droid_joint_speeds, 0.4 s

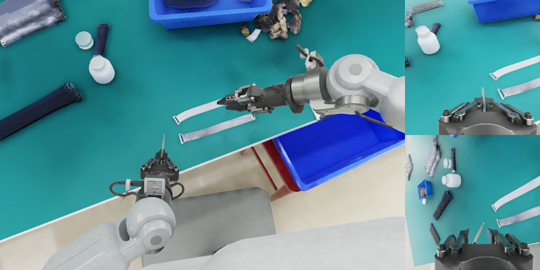R joints 21 17 -73 114 160 -28 21, 415 -80 207, 20 74 -64, -17 -62 -77, 36. L joints 56 -47 27 -131 -66 32 -72, 351 93 95, 70 -7 -71, -17 -98 -7, 6. Camera 121 21 1040, 26 -4 -96, -15 -99 0

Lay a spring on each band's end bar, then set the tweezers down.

[0.00, 0.00, 0.00, 0.00, 0.00, 0.00, 0.00, 0.60, -0.11, 0.06, 0.08, 0.01, -0.23, -0.15, -0.06, 0.96]
